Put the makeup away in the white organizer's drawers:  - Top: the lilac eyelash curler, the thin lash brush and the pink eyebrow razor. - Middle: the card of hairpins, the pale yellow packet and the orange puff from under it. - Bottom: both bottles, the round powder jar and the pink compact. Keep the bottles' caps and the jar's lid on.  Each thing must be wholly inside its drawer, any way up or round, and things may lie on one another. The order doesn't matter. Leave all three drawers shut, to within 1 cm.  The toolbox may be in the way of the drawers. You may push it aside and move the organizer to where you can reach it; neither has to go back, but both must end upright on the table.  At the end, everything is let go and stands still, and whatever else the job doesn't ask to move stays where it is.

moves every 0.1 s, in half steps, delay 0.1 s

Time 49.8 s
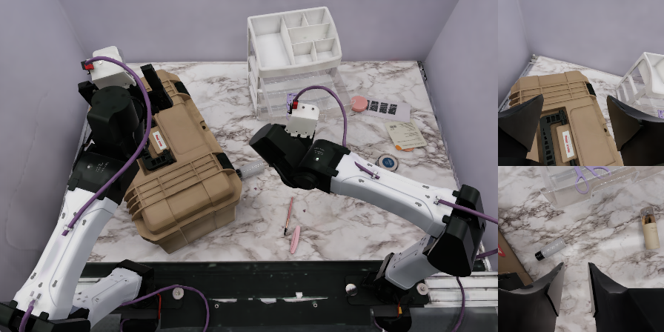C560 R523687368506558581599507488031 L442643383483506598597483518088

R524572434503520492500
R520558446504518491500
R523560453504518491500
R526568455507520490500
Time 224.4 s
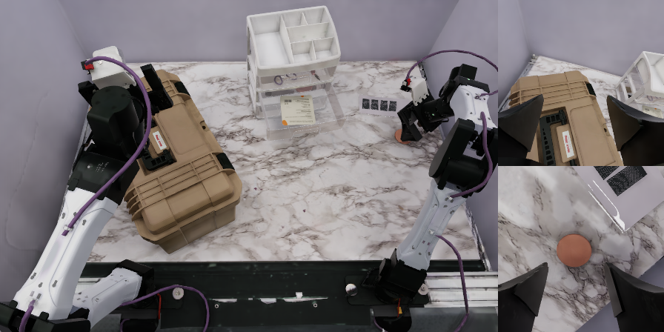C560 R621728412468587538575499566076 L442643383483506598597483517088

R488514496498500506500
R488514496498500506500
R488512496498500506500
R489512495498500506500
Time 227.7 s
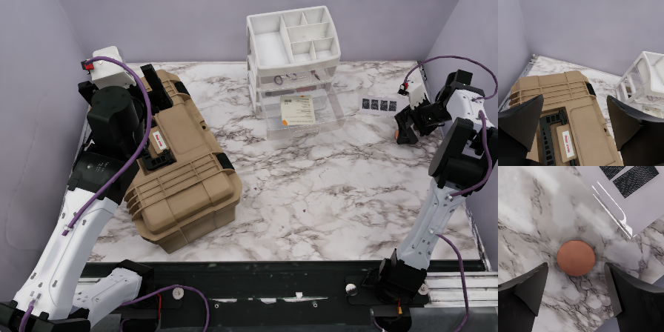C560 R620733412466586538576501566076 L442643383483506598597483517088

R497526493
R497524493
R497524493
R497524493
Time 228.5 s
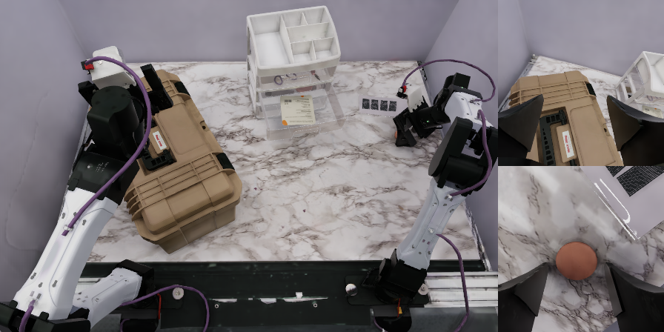C560 R620736412466586538576501566076 L442643383483506598597483517088

R499506497
R498506496
R498506496
R499506494
R499506494497500501460
R499506494497500501460
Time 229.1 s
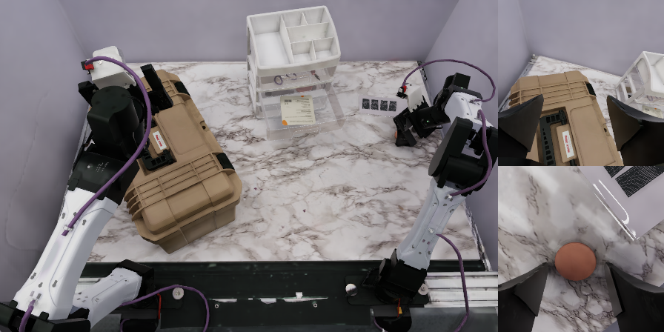C560 R620736412466586539576500566065 L442643383483506598597483517088

R497506493497500501460
R497504491496500502461
R495504489496500502466
R494504488493500503484
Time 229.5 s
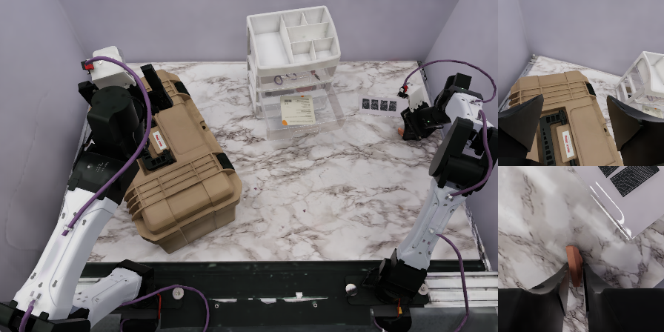C560 R621736413467585540576499565012 L442643383483506598597483517088

R494504488493500503493
R495504489494500501493
R494504491496500502493
R494496491
R494488491
R491464489
R487442484
R477412477
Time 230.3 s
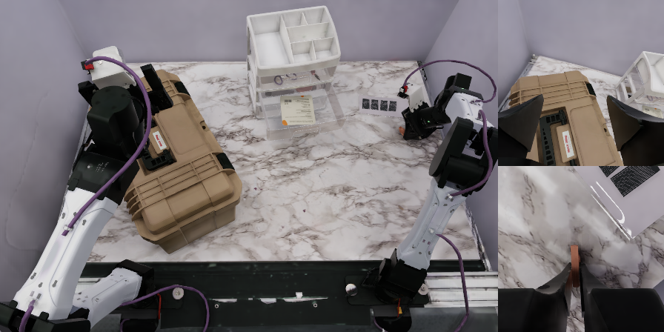C560 R621736412466586539576500565008 L442643383483506598597483517088

R471382478
R478384492508500496493
R488390514516500491493
R498410528518500491493
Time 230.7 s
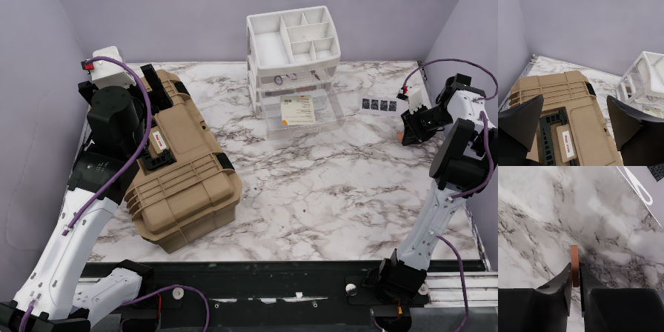C560 R617731405462587531576510565008 L442643383483506598597483517088

R504428529518500491493
R506436531518500491493
R506438531518500491493
R506440531518500491493
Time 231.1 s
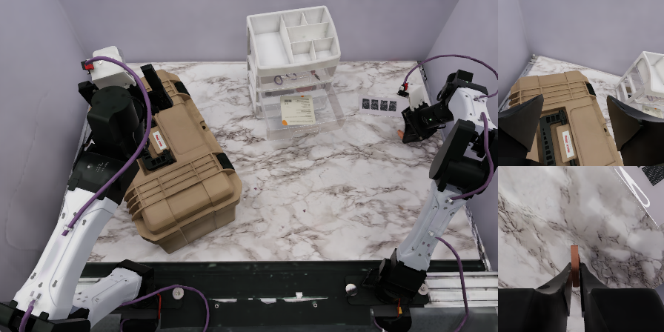C560 R616728405462587531576509565008 L442643383483506598597483517088

R506450523516500491493
R504470515509500494493
R504494505
R503510502
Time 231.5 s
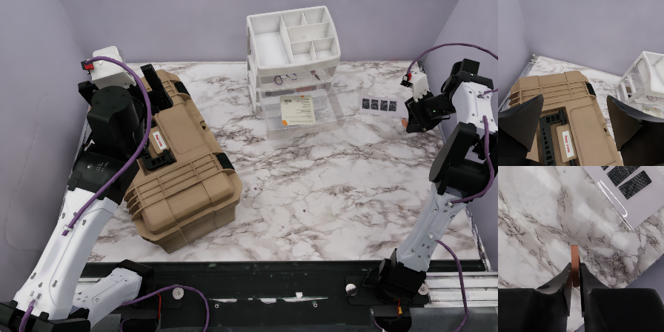C560 R617719408466586538576501565008 L442643383483506598597483517088

R501516498
R500516500
R500514500
R500514500
R500514500
R498514499
R498514499
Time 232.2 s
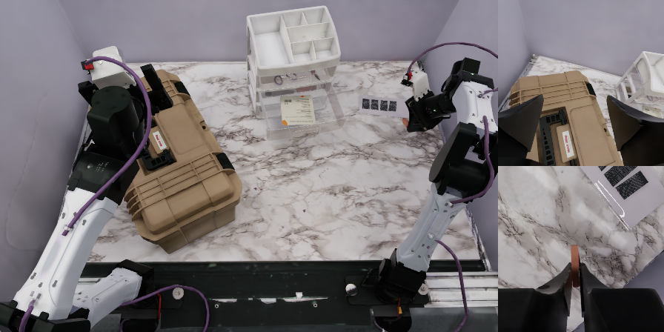C560 R617719409467586539576500565008 L442643383483506598597483517088

R498512499
R498510496
R498506496
hold
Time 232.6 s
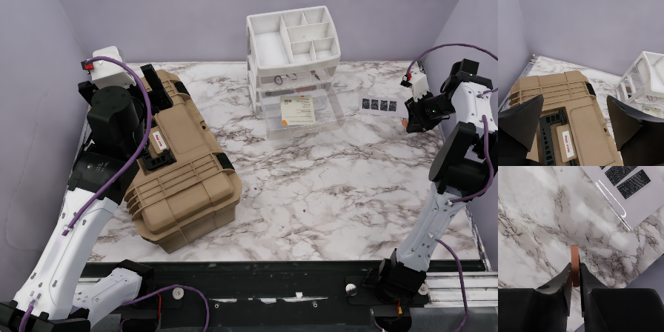C560 R617721409466586538576501565008 L442643383483506598597483517088

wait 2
R461474507502506504493
R423446517505512506493
R389414523512518508493
R376382529517524507493
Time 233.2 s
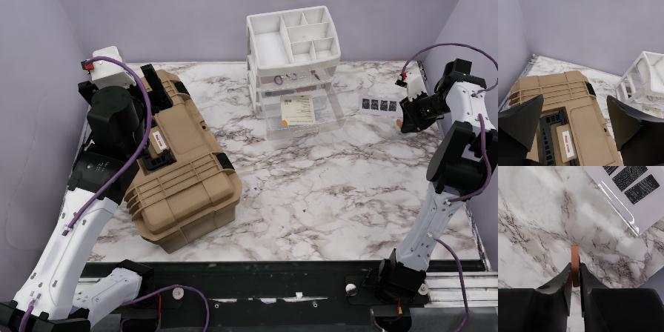C560 R611721409465586536577505563008 L442643383483506598597483517088

R384362527524532507493
R394360527527538506493
R409388520524538507493
R419412515521534505493
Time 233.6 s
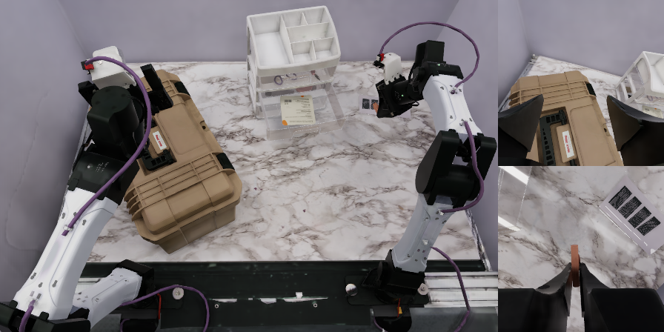C560 R590705413466582546583502556008 L442643383483506598597483517088

R429428515521532505493
R455442515518528502493
R453442516519526504493
R446440519522526503493
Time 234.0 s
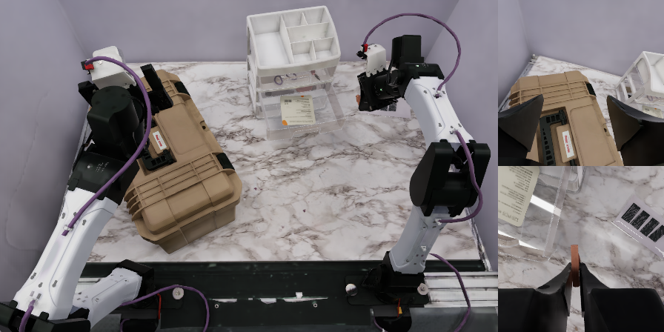C560 R577699414470579553588502547008 L442643383483506598597483517088

R431440518524526504493
R443442516522520503493
R442444521525522503493
R445450523525524503493
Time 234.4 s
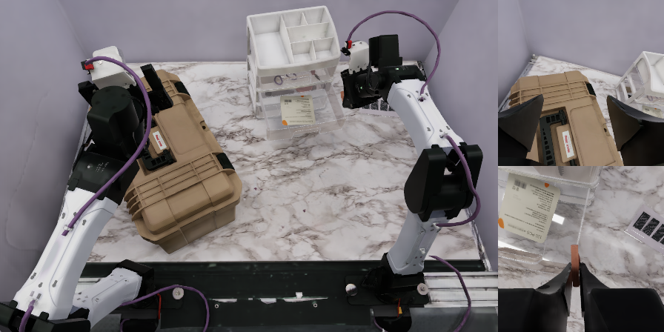C560 R564697415474576559592501540008 L442643383483506598597483517088

R433454524525524503493
R444452522522520503493
R444456525524520504493
R446464529523522506493
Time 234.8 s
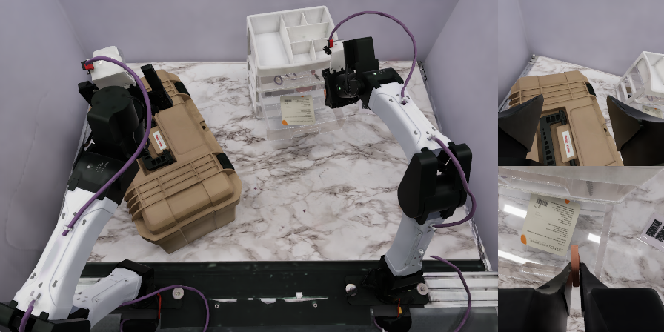C560 R553696415476574563593500536008 L442643383483506598597483517088

R433470534523522506493
R444476529518518505493
R443494534518518505493
R446504540519522508493
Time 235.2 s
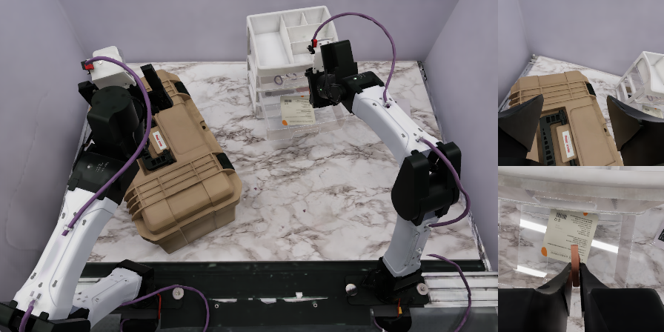C560 R542696415479571567595499531008 L442643383483506598597483517088

R458494539520520506493
R473510532517516507493
R496524527514512505493
R510518524512512504493
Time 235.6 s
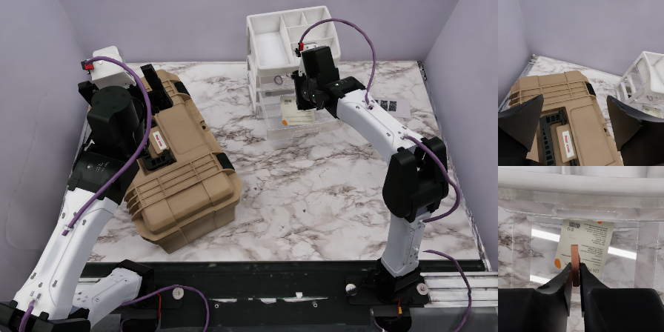C560 R535699417481568570596500526008 L442643383483506598597483517088

R510520524512510501493
R508512527513508502493
R508516527513506502493
R509514523512506501493
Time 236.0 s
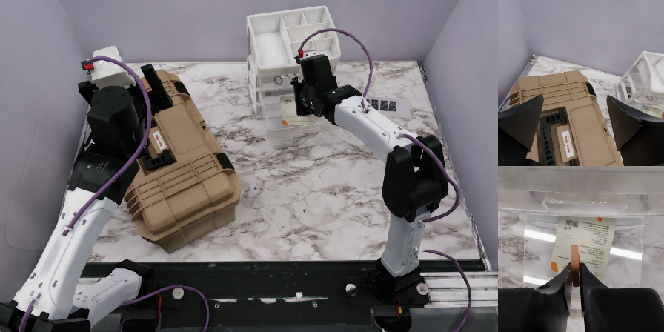C560 R535706418482568571597500525008 L442643383483506598597483517088

R507510522511506502493
R509504523511506502493
R509504523511506502493
R509504523511506502493
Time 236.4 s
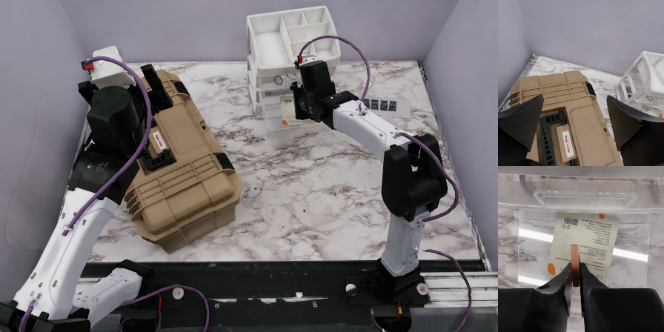C560 R535709418482567572597501524008 L442643383483506598597483517088

R510506521509506501493
R510506521509506501493
R508502520509506501493
R509500518509506501493
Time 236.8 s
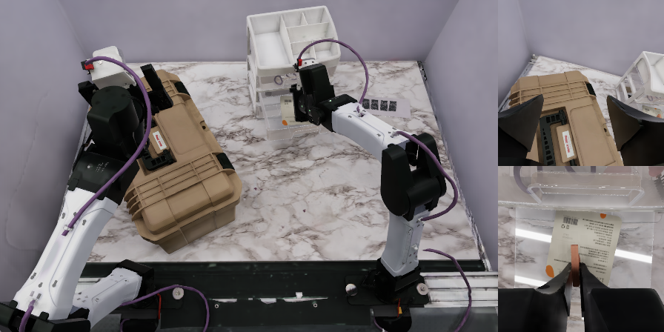C560 R535712418481567572597501524008 L442643383483506598597483517088

R509494518509506501540
R508492520509506501540
R511490520509506501540
R509490518507506500515
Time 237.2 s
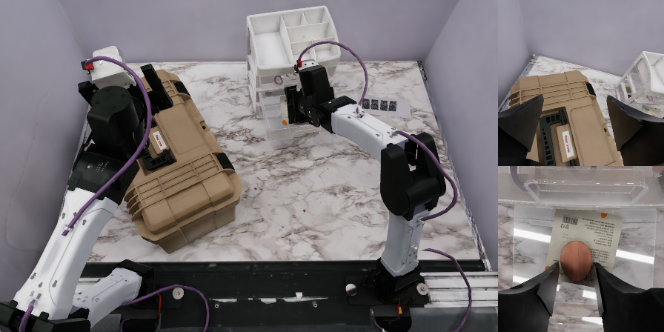C560 R535712418481567572597501524047 L442643383483506598597483517088

R510492517507506500511
R511494512506504499505
R509496508
R505498503
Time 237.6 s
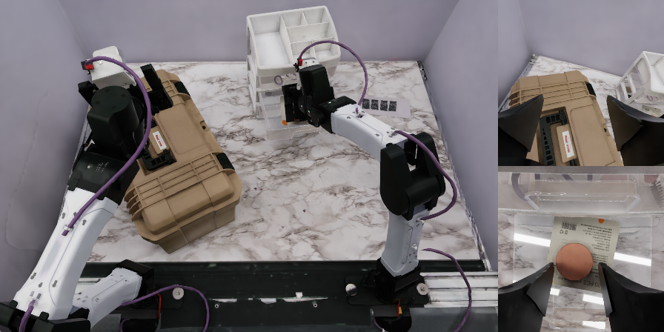C560 R535711420482564575597500523060 L442643383483506598597483517088

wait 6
R500492500
R500484500
R500460500
R500438500
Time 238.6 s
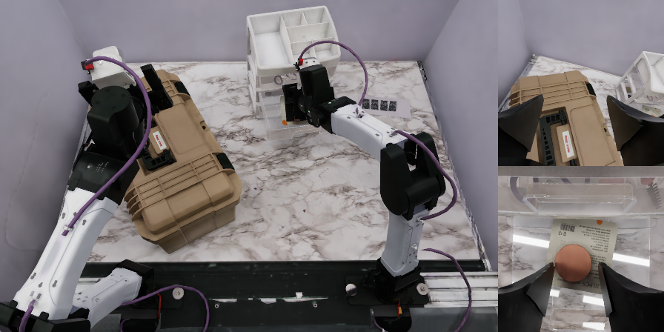C560 R536712420483564575597500522060 L442643383483506598597483517088

R499414502
R498396503
R525404505
R556416507504502498500
